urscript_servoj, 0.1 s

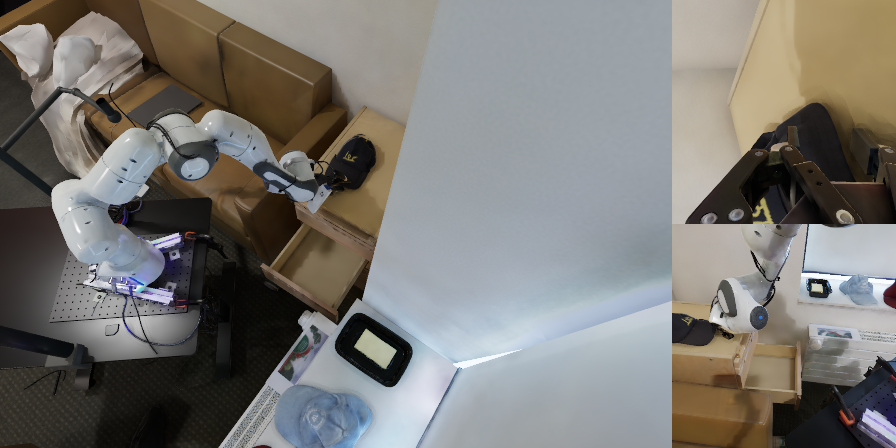R joints 31 58 -7 -87 -164 156 85, 719 315 30, 83 23 -51, -50 -12 -86, 47. Camera 622 -485 1258, 4 45 -89, 100 -7 0
servoj([0.5468, 1.0052, -0.1274, -1.5244, -2.8542, 2.7248, 1.4891])
rq_move(114)

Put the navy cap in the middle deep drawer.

servoj([0.5387, 1.0192, -0.1200, -1.5051, -2.8377, 2.7000, 1.4564])
rq_move(116)
